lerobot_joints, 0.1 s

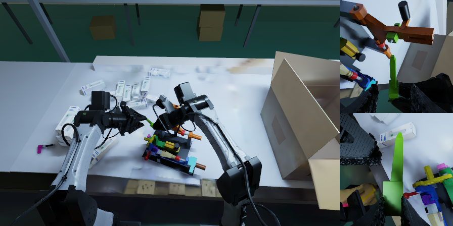R joints 25 110 113 -65 -42 -6, 352 68 274, 2 76 -65, 69 -48 -54, 17. L joints 3 87 86 -54 48 -48, 366 127 289, 41 -72 -56, 36 -43 83, 34. Camera -53 -8 872, 62 3 -78, 4 -100 -1
{"right_j1.pos": 25.5, "right_j2.pos": 110.1, "right_j3.pos": 113.4, "right_j4.pos": -65.0, "right_j5.pos": -42.4, "right_j6.pos": -6.2, "right_grip.pos": 18, "left_j1.pos": 3.1, "left_j2.pos": 87.3, "left_j3.pos": 86.2, "left_j4.pos": -54.5, "left_j5.pos": 47.7, "left_j6.pos": -48.2, "left_grip.pos": 36}

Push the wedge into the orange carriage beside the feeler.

{"right_j1.pos": 25.5, "right_j2.pos": 110.1, "right_j3.pos": 113.4, "right_j4.pos": -65.0, "right_j5.pos": -42.4, "right_j6.pos": -6.2, "right_grip.pos": 0, "left_j1.pos": 1.3, "left_j2.pos": 87.8, "left_j3.pos": 83.7, "left_j4.pos": -48.5, "left_j5.pos": 45.7, "left_j6.pos": -52.2, "left_grip.pos": 36}
